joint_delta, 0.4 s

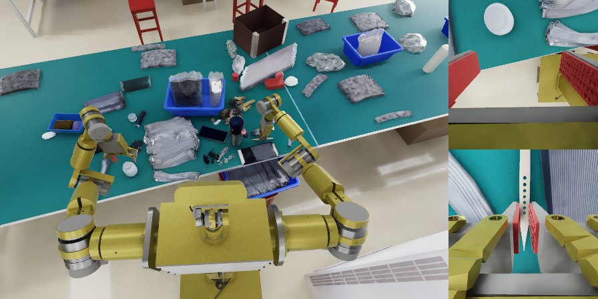R joints -33 97 -128 40 29 -87 -62, 629 -274 31, 5 7 -100, -100 -3 -6, 9. L joints -137 -71 118 -117 -59 140 -59, 413 418 220, 1 -1 -100, -1 -100 1, 81. Camera -147 -17 1235, 51 -3 -86, -5 -100 0

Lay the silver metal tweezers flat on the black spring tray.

R400445497789492352594495 L500500500500500500500502
